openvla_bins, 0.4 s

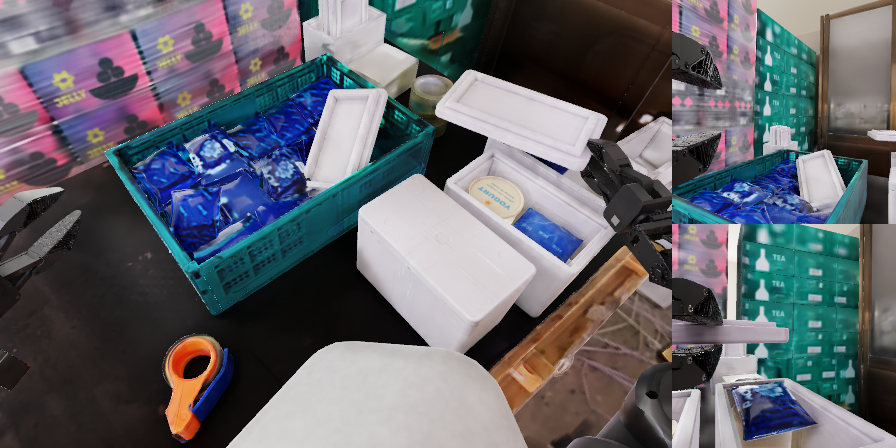R 450 -135 768, -22 -78 59, 1 61 80, 19. L -363 -25 578, 46 -71 54, 1 61 79, 42. Camera 804, 0 -61 -79

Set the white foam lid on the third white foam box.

187 160 140 128 148 155 32 128 128 128 128 128 128 117
